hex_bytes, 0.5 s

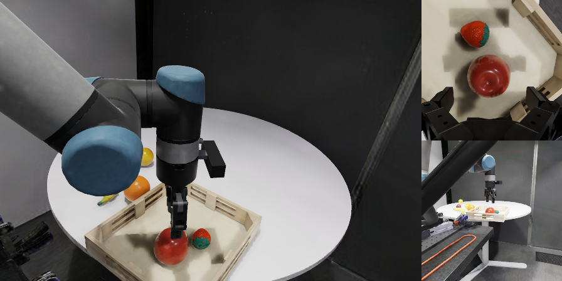R -32 410 421, 0 100 0, 22 0 -98, 85. Camera 528, 5 47 88, 99 -11 0

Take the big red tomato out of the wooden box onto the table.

80A7F0957800800800003
